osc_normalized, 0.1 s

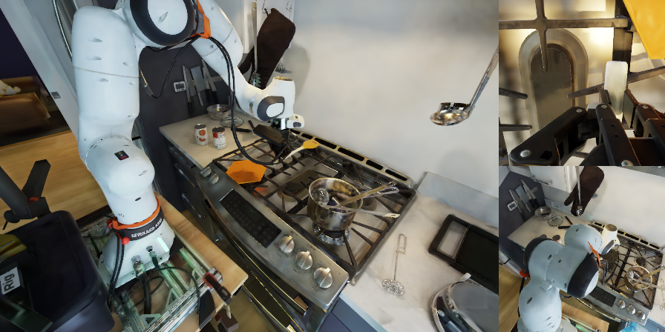R 567 -96 120, 5 0 -100, 14 99 0, 18. Camera -70 -517 630, 59 56 -59, 68 -73 -1

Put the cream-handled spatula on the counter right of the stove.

[0.000, 0.000, 0.000, 0.000, 0.000, 0.000, 1.00]
